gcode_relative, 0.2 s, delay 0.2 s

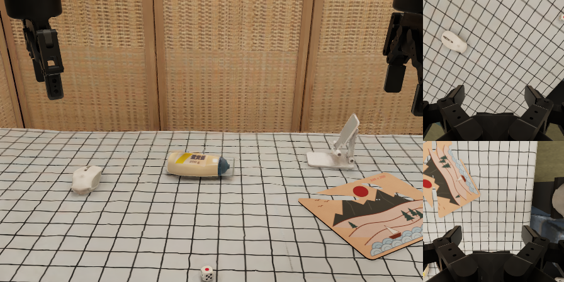R 326 -252 309, -3 2 -100, -100 3 3, 85. L 444 254 287, 3 1 -100, -85 -52 -3, 85. Camera -164 -2 486, 90 0 -44, 0 -100 0

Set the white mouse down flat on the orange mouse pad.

T2 G91 G1 X32.8 Y5.0 Z-36.8 A-0.1 B0.1 C10.8 S84.9
